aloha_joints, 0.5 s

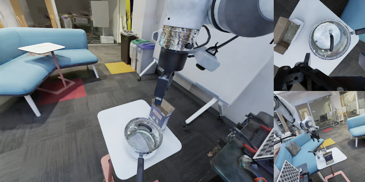R joints 21 17 22 -122 -8 136 15, 419 385 306, -2 -1 -100, -53 85 1, 86. Camera 222 643 537, 66 -49 -57, -53 -84 11
[0.363, 0.305, 0.384, -2.121, -0.137, 2.378, 0.255, 1.00]

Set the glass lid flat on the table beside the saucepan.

[0.394, 0.378, 0.375, -2.042, -0.183, 2.383, 0.283, 1.00]
